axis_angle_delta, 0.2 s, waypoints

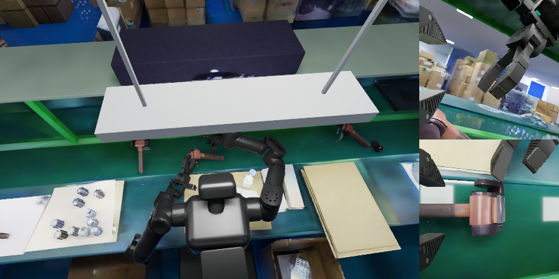R 464 -4 186, 1 35 -94, 100 0 1, 68. L 402 112 195, 90 -41 16, 2 -33 -94, 67. Camera -192 35 1347, 53 -4 -85, -9 -100 -1

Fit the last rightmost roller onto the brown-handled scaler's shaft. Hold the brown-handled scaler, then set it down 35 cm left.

done
